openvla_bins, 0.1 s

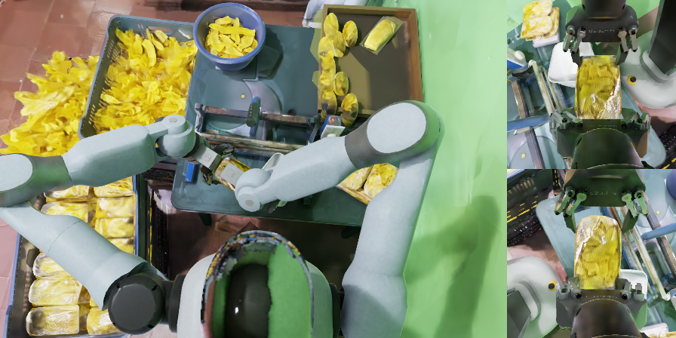R -3 56 1134, -3 3 100, 54 -84 4, 73. L -78 5 1148, 37 28 89, -54 84 -4, 90. Camera 1297, 1 -29 -96

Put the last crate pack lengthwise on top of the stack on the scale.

128 128 128 128 128 128 82 124 125 121 128 127 127 223
